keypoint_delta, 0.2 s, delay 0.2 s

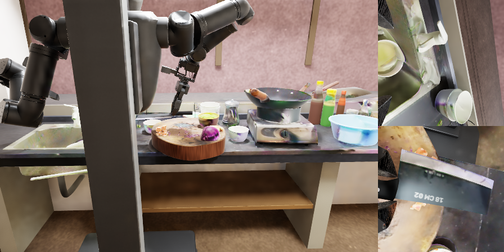R -82 349 1253, -34 94 -4, -18 -2 98, 34. L -711 288 1299, 27 58 77, 94 1 -34, 92. Camera 518, 0 32 95, 100 0 0

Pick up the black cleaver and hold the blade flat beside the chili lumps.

R506501439487499574519500505
